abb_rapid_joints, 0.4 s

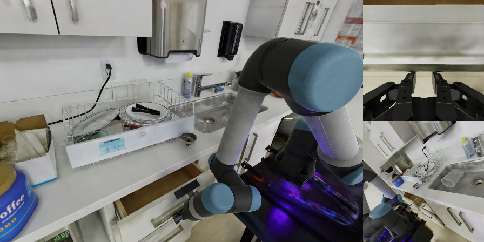R joints -113 -42 125 -185 -116 65, 169 475 -120, 47 0 -88, 0 -100 0, 27. Camera -134 773 538, 67 -56 -49, -61 -79 8
MoveAbsJ [-112.5,-41.7,125.3,-185.3,-115.7,64.6], vmax, fine, tool0;
g_MoveTo 27.4;

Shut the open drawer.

MoveAbsJ [-115.4,-41.3,124.7,-186.3,-115.2,61.7], vmax, fine, tool0;
g_MoveTo 27.3;
